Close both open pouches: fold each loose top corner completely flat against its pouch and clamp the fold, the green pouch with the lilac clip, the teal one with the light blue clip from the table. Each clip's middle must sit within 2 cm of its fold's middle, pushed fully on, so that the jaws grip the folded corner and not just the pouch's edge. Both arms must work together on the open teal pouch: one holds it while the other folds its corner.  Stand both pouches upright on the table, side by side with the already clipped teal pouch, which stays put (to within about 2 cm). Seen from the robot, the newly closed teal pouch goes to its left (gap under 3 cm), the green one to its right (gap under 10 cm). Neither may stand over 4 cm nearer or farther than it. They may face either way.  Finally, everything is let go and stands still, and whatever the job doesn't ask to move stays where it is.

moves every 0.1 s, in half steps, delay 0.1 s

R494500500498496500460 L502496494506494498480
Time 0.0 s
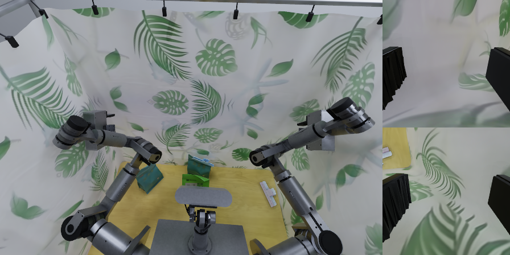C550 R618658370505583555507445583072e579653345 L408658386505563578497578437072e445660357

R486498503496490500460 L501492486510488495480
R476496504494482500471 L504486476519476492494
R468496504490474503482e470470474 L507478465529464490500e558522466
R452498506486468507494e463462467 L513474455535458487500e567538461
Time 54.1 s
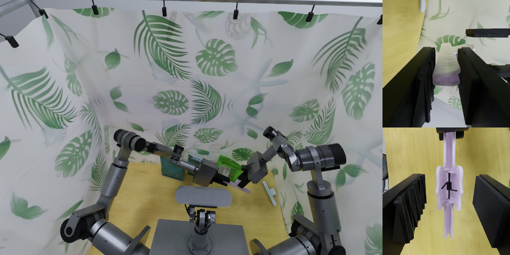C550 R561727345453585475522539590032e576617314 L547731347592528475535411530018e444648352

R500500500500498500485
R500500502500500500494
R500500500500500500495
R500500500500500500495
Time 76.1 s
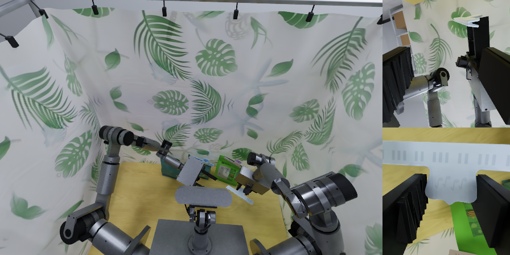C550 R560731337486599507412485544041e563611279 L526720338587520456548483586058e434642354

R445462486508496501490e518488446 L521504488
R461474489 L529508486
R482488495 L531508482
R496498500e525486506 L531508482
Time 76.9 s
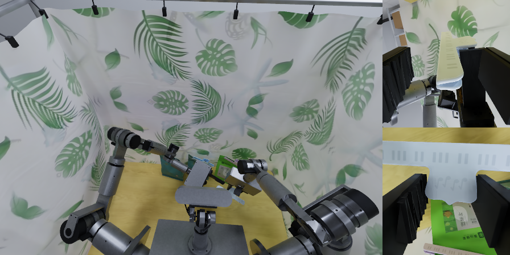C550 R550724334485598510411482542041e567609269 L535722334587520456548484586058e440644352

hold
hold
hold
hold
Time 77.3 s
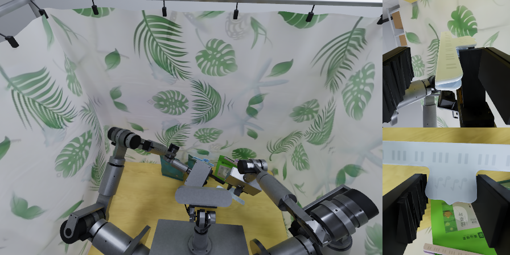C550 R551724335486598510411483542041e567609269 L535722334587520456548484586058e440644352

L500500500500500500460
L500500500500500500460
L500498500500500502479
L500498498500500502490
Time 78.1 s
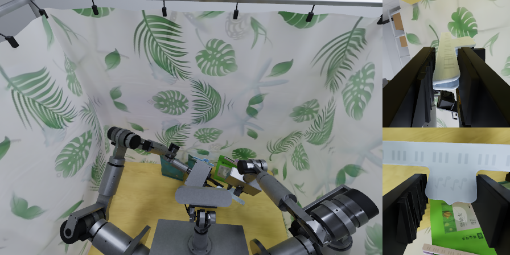C550 R550724334486598510411483541041e567609269 L535722334587521456548484586018e440643352

hold
hold
R500500500500500502528
R500500500500500502528
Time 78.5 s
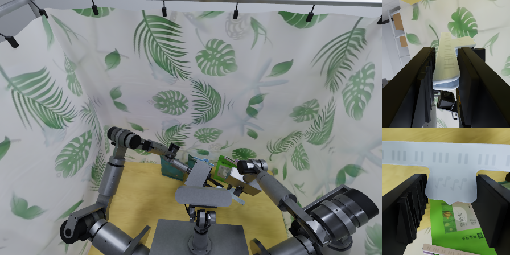C550 R550724334485598510411482543059e567609269 L535722334587521456548484586018e440643352

R500500500500498500509
hold
hold
hold
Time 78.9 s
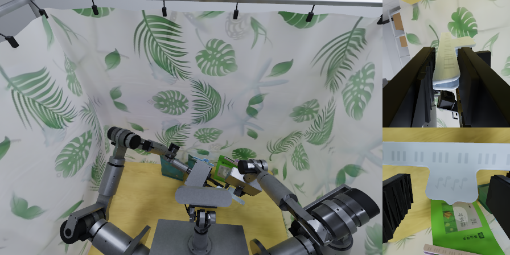C550 R550724334485598510411482542068e567608270 L535722334587521456548484586018e440643351

R500498500498504498500 L500500500502500498500
R500496498496510498500 L500500500506502498500
R502494498488524497500 L500500500515506493500
R502490496479538494500e486506525 L500500500523508488500
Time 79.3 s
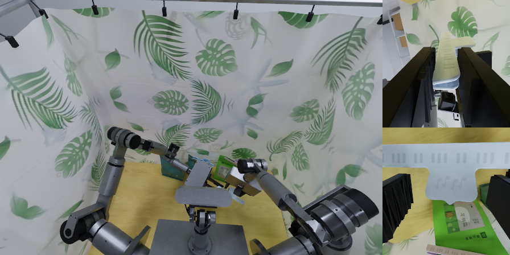C550 R551724334487599507416485551068e566609271 L536722334587522456549478585018e440643351

R504488498473552492500e487508539 L500500500531510484500
R504486494467564494500 L500500500539514481500
R504488494468568500500 L500500500541514481500
R504490494468570504500 L500500500541514479500
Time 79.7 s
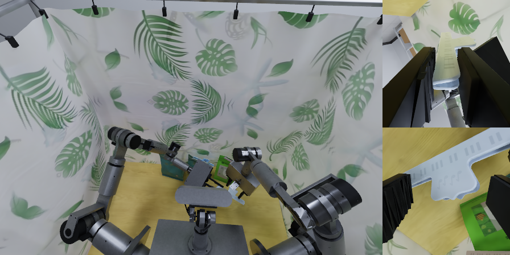C550 R551721332489599490447503585068e565610279 L536722334586523453551450570018e440643351

R501492492471572512500 L500500500541514479500
R499492492475572518500 L500500500541514481500
R499494490478570524500e562476527 L500500500541514481500
R497496490480570532500e572472521 L500500500543514479500
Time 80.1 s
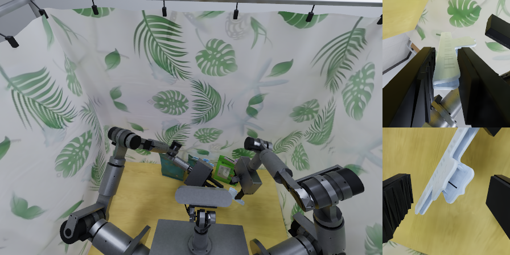C550 R551720331467593482497518598068e571608287 L535722334584525451548424544018e440643351

R495496490486560531500 L500500500535512481500
R497498490490550527500 L500500500529510486500
R497498492492536521500 L500500500521508490500
R498498496493524515500 L500498500514506493500
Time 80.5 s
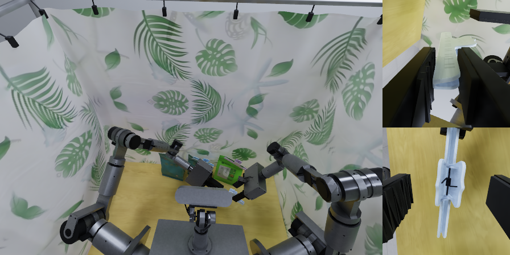C550 R550720328443582492529529591068e582605289 L535722334583527450541412521018e440642351

R498500498496510506500 L500500500508502495500
Re492502497
Re490502497
hold
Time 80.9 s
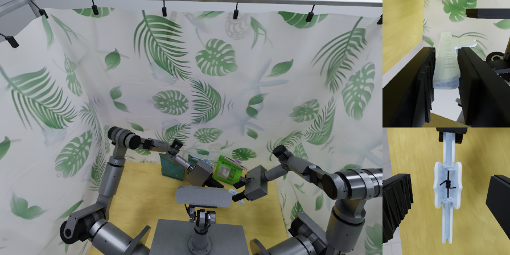C550 R550720329440580494532531589068e585604290 L535722333582527450540410518018e440642351

hold
hold
R500498500500500500460
R500498500500500500460
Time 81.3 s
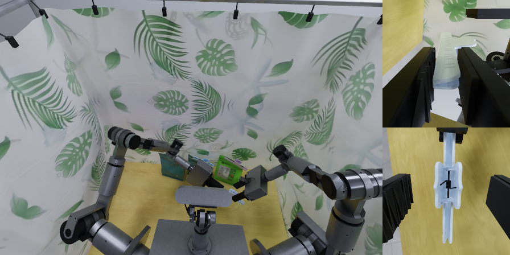C550 R550719329440580494532531589043e585604290 L535722333582527450540410517018e440642351

R500500500500500500474
R500500500500500500485
R500500500500500500495
R500500500500500500495
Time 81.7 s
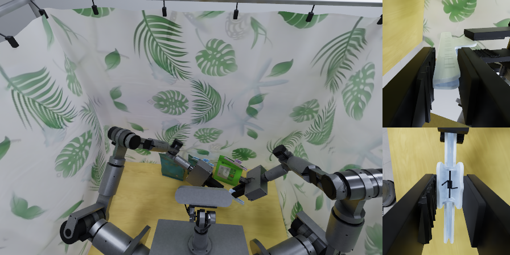C550 R550719328440580494533531589022e585604290 L535722333583527450540410517018e440642351

R500500500500500500495
R500500500500500500505
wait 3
R500500500500500500490 L500500500500500500540
L500500500500500500540
R500500500500500500491 L500500500500500500517
R500500500500500500492
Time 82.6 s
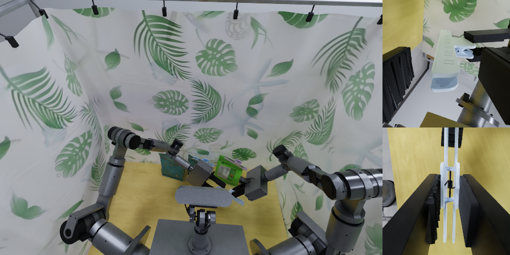C550 R550719328440580494533531589013e585604290 L535722333583527450540410517058e440642351

R500500500500500500495
hold
hold
hold
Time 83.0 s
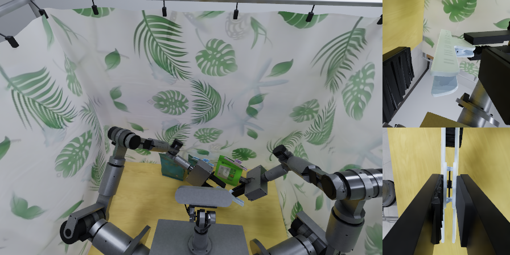C550 R550719328440580494533531589011e585604290 L535722333582527450540410517058e440642351

R500500500500500500504 L496498502
L492496503
L479494508
L467490511
R492500505502500500500 L448490502500504502500
R485500511506500502500 L431492491502510504500
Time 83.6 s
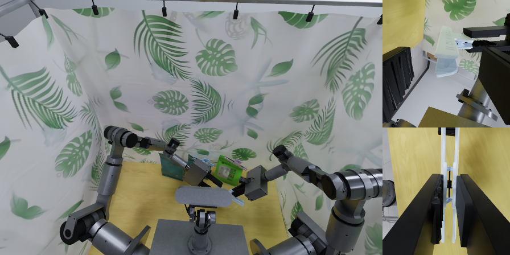C550 R550719329440580494533531589011e584604289 L528720334581528449541410517058e436639351

R462500525514500503500 L419502470505514508500
R443500538520500504500 L412510451505518510500
R422498550527500508500 L409514439503522510500
R406500559533500510500e456514497 L407516433503524512500
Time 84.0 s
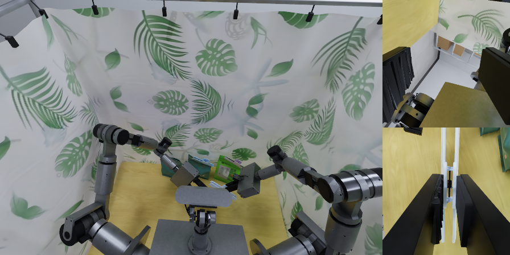C550 R538719338437578507532517593011e580605289 L509722324571534439548413508058e431633349

R400500562535500509500e450518502 L415514438505522512500
R401502564535500507500 L428512447505518510500
R398498562533502508500 L449510464502512506500
R398498562529504506500 L468506476500508504500
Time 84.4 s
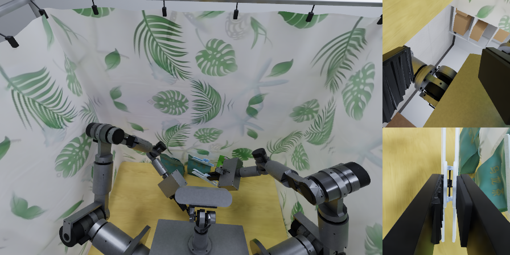C550 R516718353433568528533494594011e570609289 L493725312559540430555417498058e429629347

R396496560526504500500 L485502491
R396494558524506498500e452526500
R398492556522508496500e464524507
R398496552520510494500
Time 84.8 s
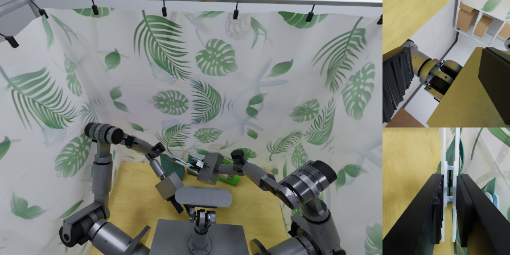C550 R495716367436562545538475589011e559615289 L491725311558541430556417497058e428629347

R415504541516508495500
R432512531512504495500e476526528
R457514521506502498500e493516535
R481520510500502500500
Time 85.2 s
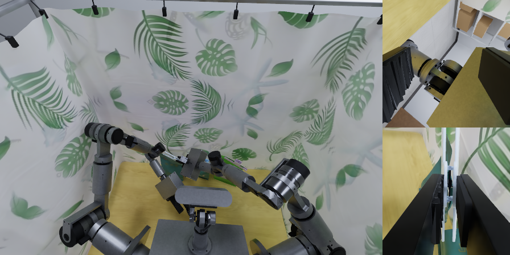C550 R479718374440560552540466585011e552621291 L491725311558541430556417497058e428629347

R492510505
hold
hold
hold
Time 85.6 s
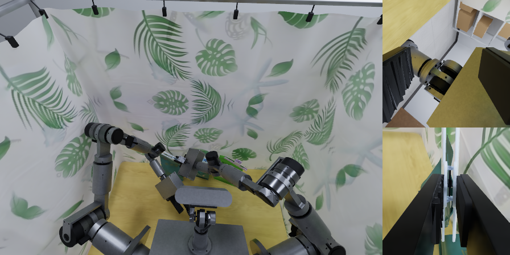C550 R479719375440560553541466585011e551622293 L491725311558541430556417497058e428629347

R500502500
R500504500
R502506500
R502506502e514494523
Re520492529
hold
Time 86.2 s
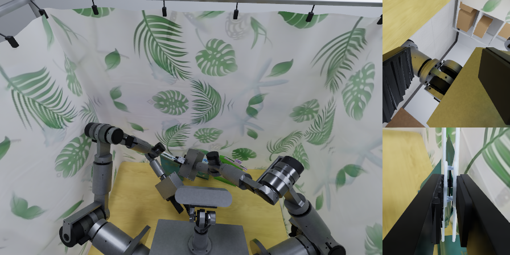C550 R479720375440560554541465584011e552622295 L491725311558541430556417497058e428629347

R500504502
R500506502
R500506500502498500500e509498517
R502504500e514496521
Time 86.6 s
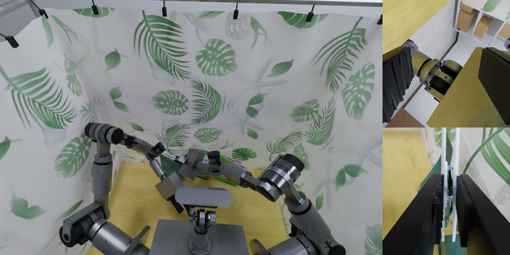C550 R479721375440559553539464585011e553622297 L491725311558541430556417497058e428629347

R502504502
R500506502
R502506502
R502504502e509498513
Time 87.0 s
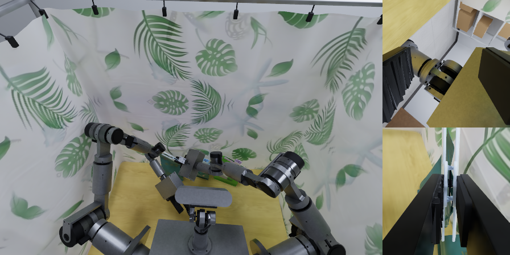C550 R479722376440559553540465585011e554622299 L491725311558541430556417497058e428629347

R500504502e511498517
R500504502
R500504502
R500504502
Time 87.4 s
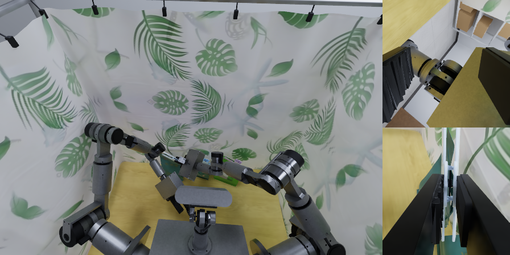C550 R479723376440559553540465585011e555622301 L491725311558541430556417497058e428629347

R502504502
R502504502e509500515
R500504504e509500517
R500506504
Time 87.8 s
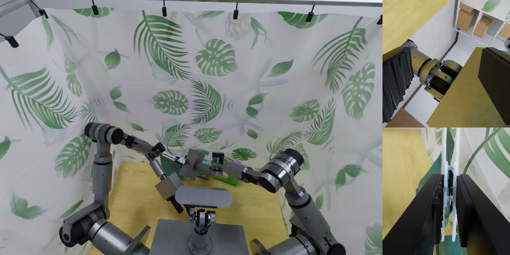C550 R479724376439559553540465585011e555623303 L491725311558541430556417497058e428629347

R500506502
R500502502
R502502502
R500504504
